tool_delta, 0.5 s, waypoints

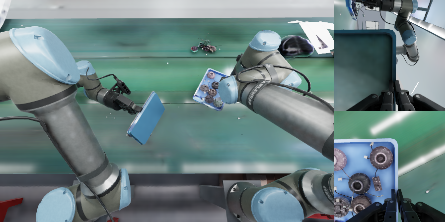R 293 660 382, 0 100 0, 88 0 -47, 6. L -109 585 263, 84 -30 -44, -27 -95 14, 6. Camera 759, 0 91 40, 100 0 0

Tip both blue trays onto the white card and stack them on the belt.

R500500500500500500494 L500520501491501500494
